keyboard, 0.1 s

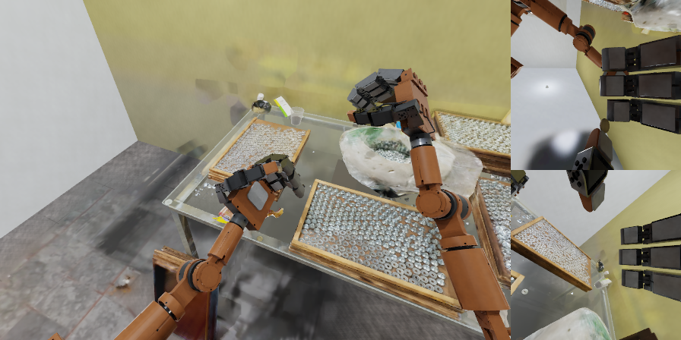R 279 331 613, -76 59 27, -48 -23 -85, 57, tips -133 -48 136, -158 -114 133, -134 -143 131, -112 -169 117. L 66 393 442, 57 -70 -44, 82 40 42, 18, tips -135 65 123, -121 93 118, -90 112 118, -65 134 105. Base. Camera 649, 0 67 74, 100 0 0

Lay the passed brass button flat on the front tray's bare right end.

R> a33 f1 s33 i2 q4 l1 x1 L> x1
